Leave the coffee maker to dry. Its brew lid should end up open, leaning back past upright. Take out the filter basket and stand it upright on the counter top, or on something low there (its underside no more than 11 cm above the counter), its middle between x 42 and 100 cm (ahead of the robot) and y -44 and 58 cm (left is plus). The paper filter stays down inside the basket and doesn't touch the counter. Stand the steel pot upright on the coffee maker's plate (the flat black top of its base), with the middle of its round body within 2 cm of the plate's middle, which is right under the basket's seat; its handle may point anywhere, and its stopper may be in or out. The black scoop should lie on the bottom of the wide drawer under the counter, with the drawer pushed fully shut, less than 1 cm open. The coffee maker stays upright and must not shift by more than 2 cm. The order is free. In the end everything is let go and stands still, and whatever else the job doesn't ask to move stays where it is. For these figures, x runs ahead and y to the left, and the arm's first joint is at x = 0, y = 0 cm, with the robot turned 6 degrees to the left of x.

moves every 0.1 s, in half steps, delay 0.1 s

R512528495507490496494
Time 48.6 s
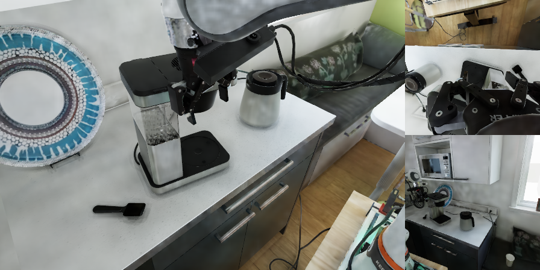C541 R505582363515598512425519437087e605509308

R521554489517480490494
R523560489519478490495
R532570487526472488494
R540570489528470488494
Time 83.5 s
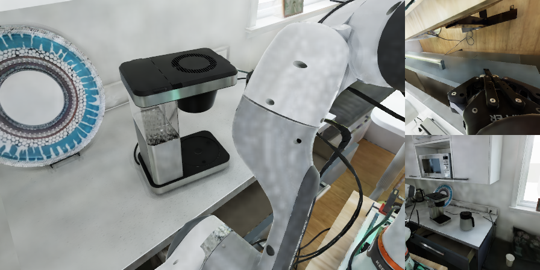C541 R511680320530585544427550454001e557531329

R415526590532494519500
R415524590532494519500
R416522586532492519500
R429520571527492515500
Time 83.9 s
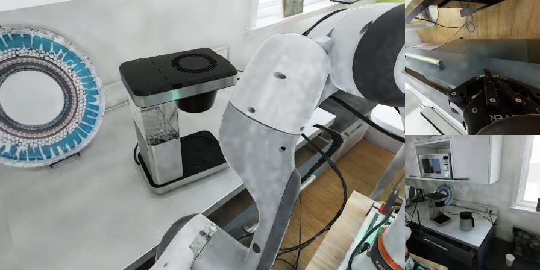C541 R503682331524580555425551458001e553535329

R434518564525492515500
R441516553521494514500
R445516546519494513500
R450514541518494511500
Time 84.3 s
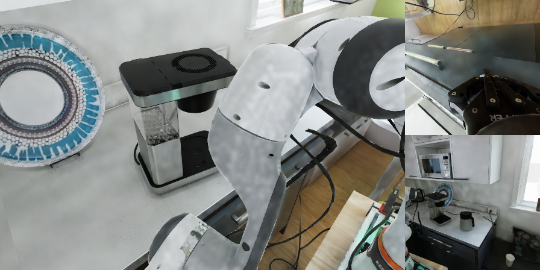C541 R498683337520576561423551461001e550537329

R453512538516494510500
R457512532516494510500
R459512531514494510500
R460510529514494510500
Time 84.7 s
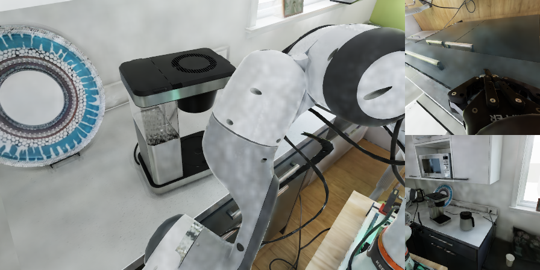C541 R495683341519574565423552463001e548539329

R460510527512494509500
R460510527512494509500
R463510524512494509500
R468508521510494509500
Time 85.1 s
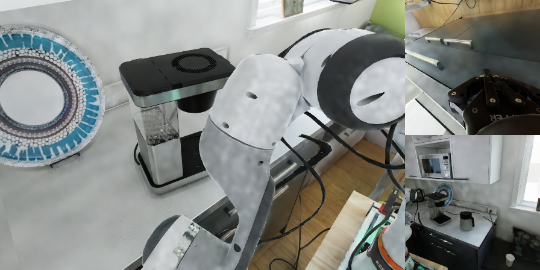C541 R493684343518572567422552464001e547541329

R471508515508494508500
R474508514506494508500
R474506512506494508500
R474506512506494508500
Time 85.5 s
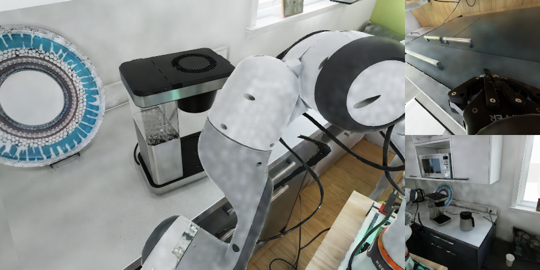C541 R492684343517572568422552464001e547541328

R477506511506494508500
R480506507505496505500
R483506504503496505500
R485504500
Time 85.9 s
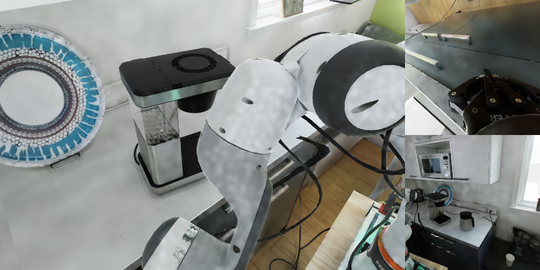C541 R491685344514570570422551464001e546542328

R489502501
R491500502
R493500504
R493500504
R493500504
R493500504
R493500504
R493500504
R493500504
R493500504
R493500504
R511496480
R529492458
R543490445
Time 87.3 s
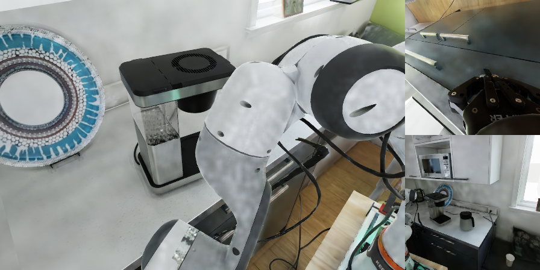C541 R490685344513570570421551464001e546542327

R569470431491504502500
R591450424484508504500
R598418448473516508500
R595390476462522511500
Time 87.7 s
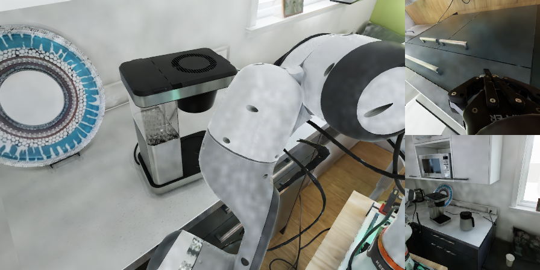C541 R495682333512575565418544463001e552535326

R592370505457526514500
R592364521455526515500
R594364522455526515500
R597370516457524516500
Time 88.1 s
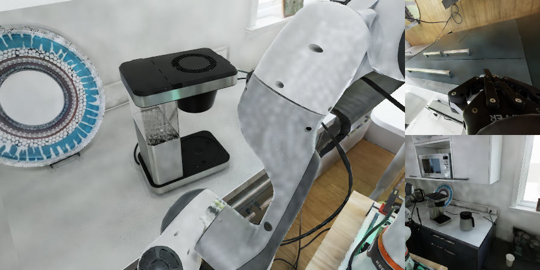C541 R499665335512590543410528466001e571521323

R597378516459524516500
R596384518461524517500
R596392526463526517500
R593400534464528520500
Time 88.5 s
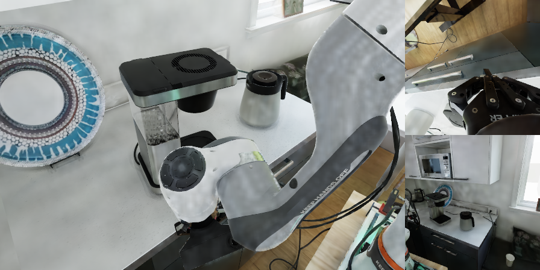C541 R506648338508598520404513474001e593511314

R592410544466530522500
R589418547464530522500
R592426546464532520500
R590432543463534517500
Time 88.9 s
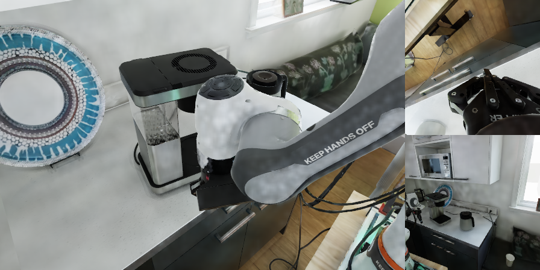C541 R513635348500600505401500487001e607509307

R587436539461534517500
R582438535460534519500
R578438536458534520500
R574438535458536520500
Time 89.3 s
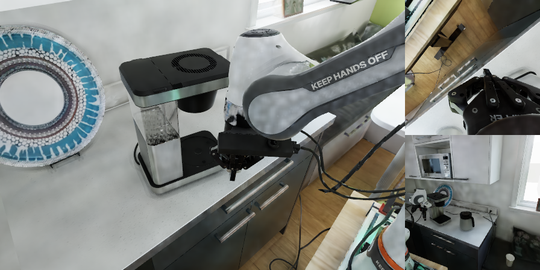C541 R523625359490599489401491505001e618510304

R567434536458536520500
R561432536458536520500
R555428537457534522500
R550428537457534524500
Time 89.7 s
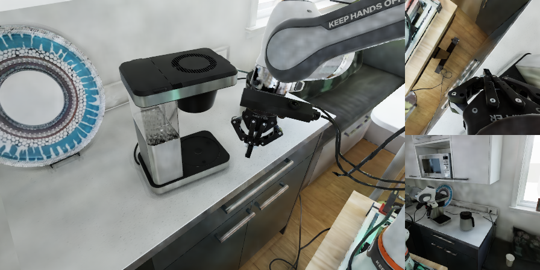C541 R533615369478594475405485526001e624510304

R540428539455534524500
R531430541455534524500
R515436547455534524500
R501442554455532524500
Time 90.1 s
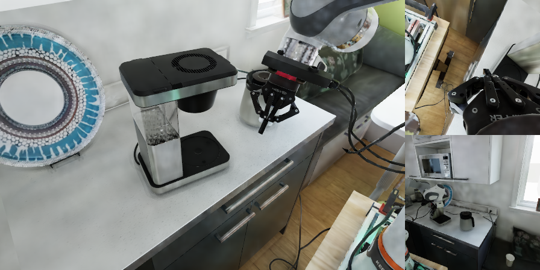C541 R540604379462585464414481547001e624510306

R484450562455532524500
R471456567455532524500
R470470546465522518500
R461474548465522516500
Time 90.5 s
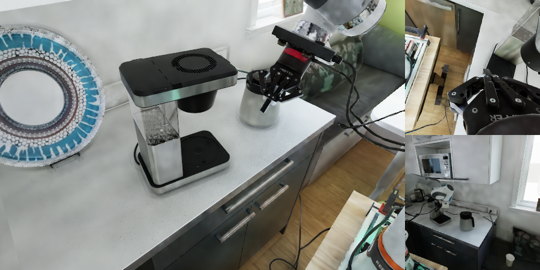C541 R540597390448574458424482563001e620509313

R452470550465524518500
R454470542467522516500
R454468550465524518500
R452464558462526519500
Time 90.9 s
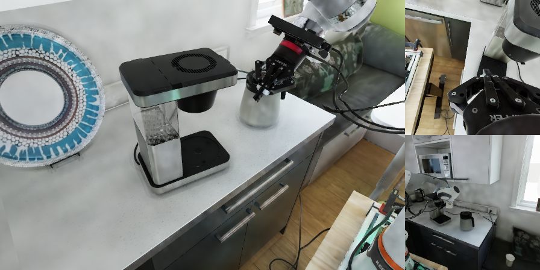C541 R535594400438565456434486574001e613509322

R457466549466522518500
R453464554466524518500
R452462552466524518500
R453460548466524518500
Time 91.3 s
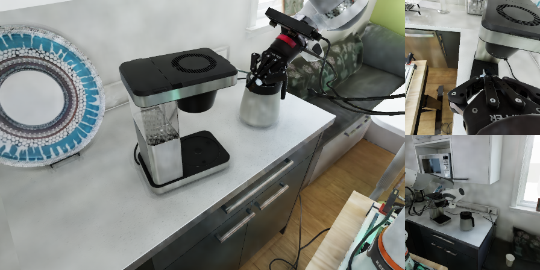C541 R531590408430556457443491582001e609510329

R440438541468522519500
R426416531468522519500
R438426515476514514500
R456446501483508512500
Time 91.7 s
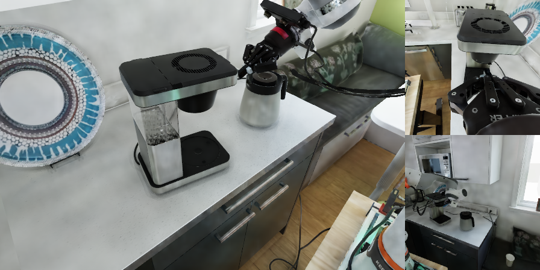C541 R524582416422548459453497588001e605511333

R471466493487504509500
R478478488487502509500
R481482487487502509500
R481484487489502510500
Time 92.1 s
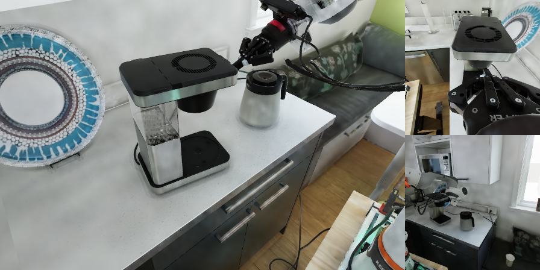C541 R522580415421546459453499588001e605511333

R484488490492502506500
R491492494495502505500
R499496496
R503498497
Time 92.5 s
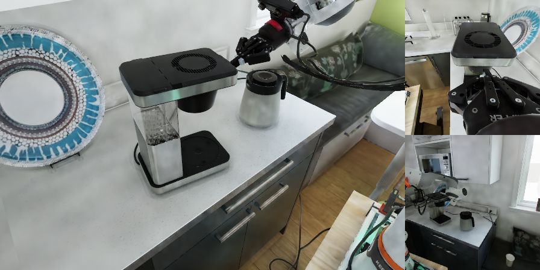C541 R520579415420542458454500589001e604512334

R505500497
R503502497
R501502496
R499500496
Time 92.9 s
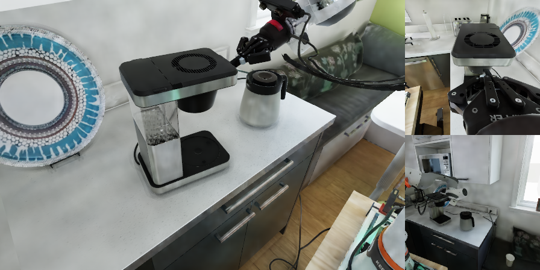C541 R521579415420542458454501589001e604512334

hold
hold
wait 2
R485494488
R467490475
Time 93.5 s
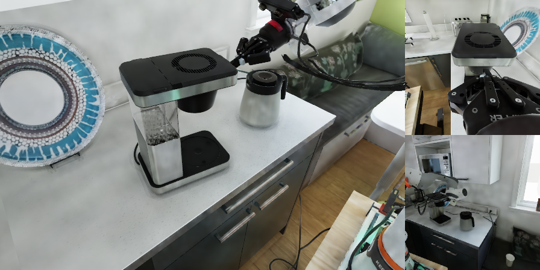C541 R520579414420542458454500589001e604511333

R469492478
R477494484
R487484493
R496474499
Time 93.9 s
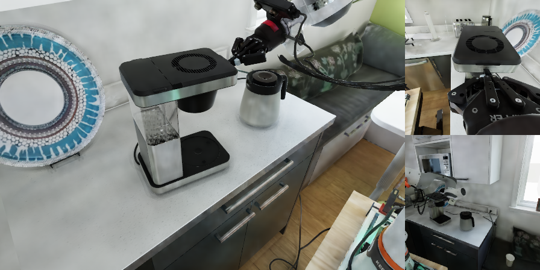C541 R517578411420541457453500588001e605511332

R496466501
R496460501
R490454499
R484448498
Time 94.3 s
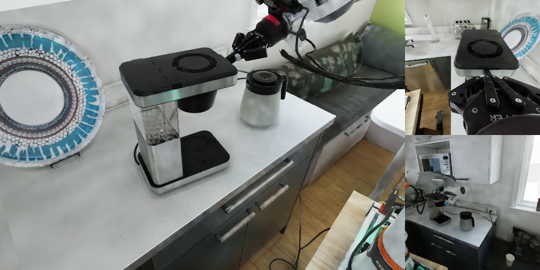C541 R517573411419541458454500589001e606511330

R474434496
R469420492
R456400485
R447384480
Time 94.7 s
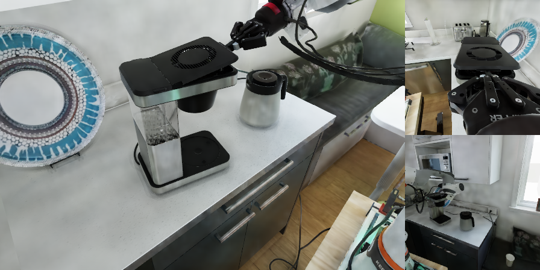C541 R514563409419541458454500589001e608510327

R435378473
R423378468
R410390465
R400402462
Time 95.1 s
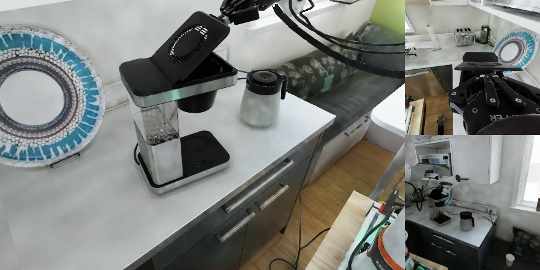C541 R504546403419541458453500588001e609509324

R400426464
R401444467
R410458471
R410470473
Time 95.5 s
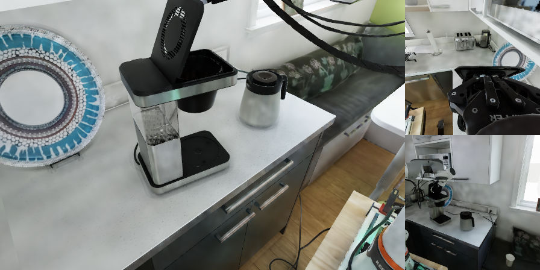C541 R489535395420542458453500588001e607509322

R409478475
R411484477
R431490489
R437498495
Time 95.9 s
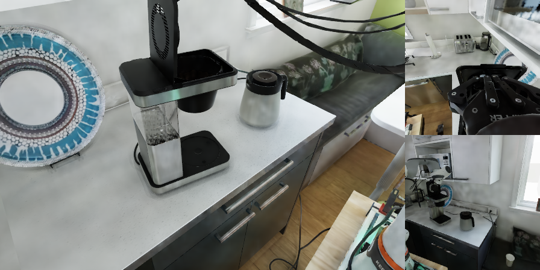C541 R479533389420542458453500588001e606509322

R442504500
R444506500
R448506501
R452504502
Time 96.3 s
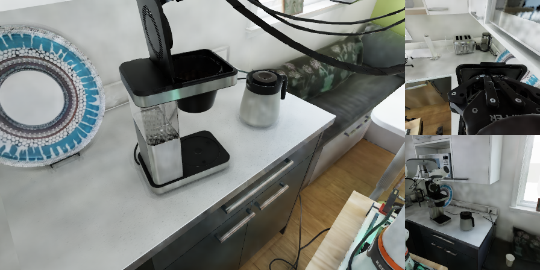C541 R474534387420542458453500588001e604509322

R458502504
R461500507
R463500507
R463500507
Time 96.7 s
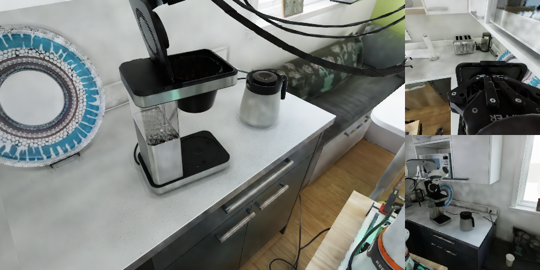C541 R471535385420542458453500588001e603509323

R463500507
R467498508
R472498512
R476496513
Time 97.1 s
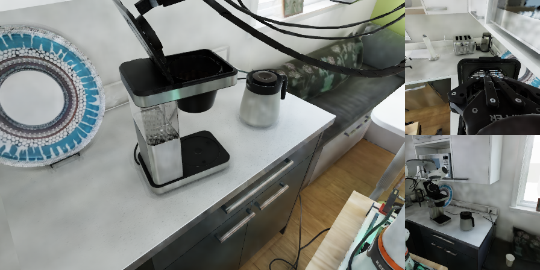C541 R470535384420542458453500588001e603510323

R478496513
R480496514
R480496514
R481498512
